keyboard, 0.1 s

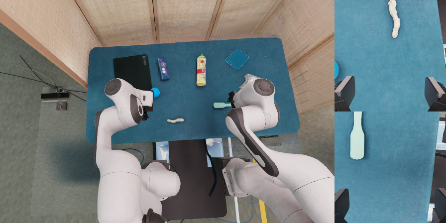R 321 911 215, -1 100 0, 10 0 -99, 85. L -102 918 220, 28 96 -1, -6 0 -100, 71. Camera 1183, 0 98 22, 100 0 0

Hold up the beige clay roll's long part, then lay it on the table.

R> a13 f6 q1 L> f8 w3 e1 l2 x5
